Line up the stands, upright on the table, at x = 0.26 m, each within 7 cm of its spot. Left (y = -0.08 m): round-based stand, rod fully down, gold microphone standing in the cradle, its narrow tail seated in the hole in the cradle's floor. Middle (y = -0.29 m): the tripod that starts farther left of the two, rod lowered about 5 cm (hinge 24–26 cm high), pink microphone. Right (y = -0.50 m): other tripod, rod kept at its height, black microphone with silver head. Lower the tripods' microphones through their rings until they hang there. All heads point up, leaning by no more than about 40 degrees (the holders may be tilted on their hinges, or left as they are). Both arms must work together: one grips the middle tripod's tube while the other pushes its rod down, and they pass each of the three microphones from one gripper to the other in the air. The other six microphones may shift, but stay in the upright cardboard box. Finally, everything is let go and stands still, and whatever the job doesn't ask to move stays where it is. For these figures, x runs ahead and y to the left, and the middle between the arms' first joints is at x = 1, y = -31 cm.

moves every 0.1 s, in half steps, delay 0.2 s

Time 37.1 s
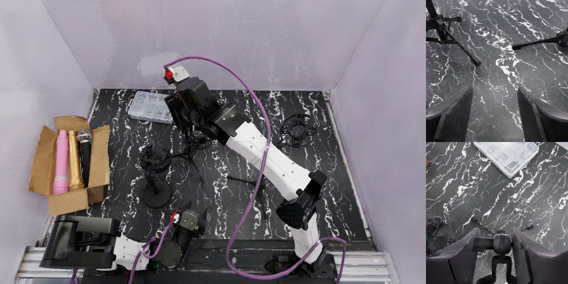C559 R476652368447552567579502561038 L491701312538503592592502462053

R524402435521440515490
R520416433519438515490
R514432433519438513490
R514444429517436511490
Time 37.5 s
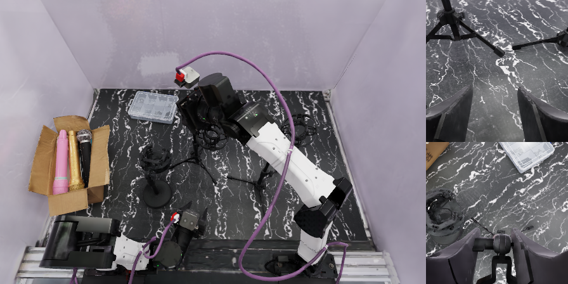C559 R483647361433551554564503577038 L491701312538503592592502462053

R512450425517434511490
R515452421517434511490
R515458419515434511490
R517464415515434511490
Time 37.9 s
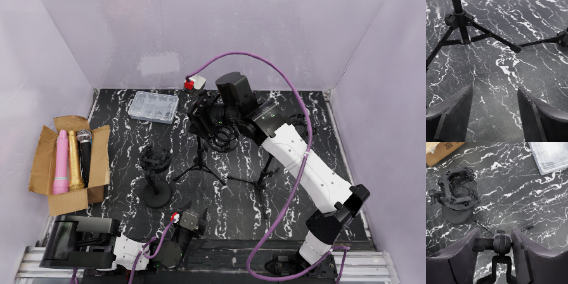C559 R487646352421550535542503591038 L491701312538503592592502462053

R515470413513432511490
R515478411511432511490
R515482409509432511490
R518486405509432511490
